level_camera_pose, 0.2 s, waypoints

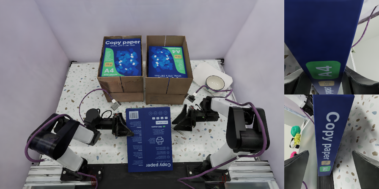R 146 717 282, -100 10 1, 8 78 63, 86. L -60 730 251, 100 3 -1, 2 -85 -53, 48. Camera 851, -1 84 54, 100 2 0
R537679320400510501508578563086 L485682313600503499502415447048

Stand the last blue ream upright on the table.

R534679322401510501508575566087 L485681314600500500500419441006
